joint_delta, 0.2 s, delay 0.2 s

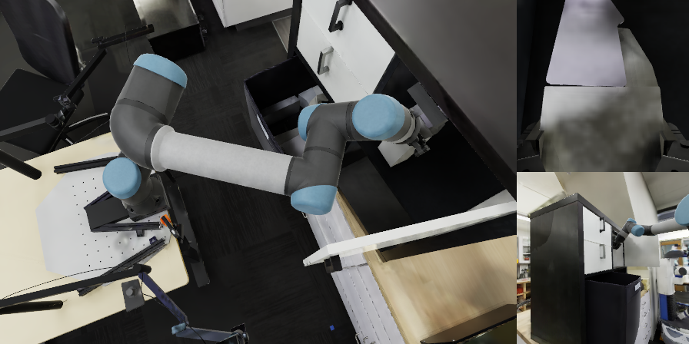R joints -218 -67 60 -116 -65 -34, 748 -278 516, 65 3 -76, 6 -100 0, 57. Camera 275 -468 1231, 12 31 -94, 93 -38 -1

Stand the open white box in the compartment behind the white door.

R507515484499496507460
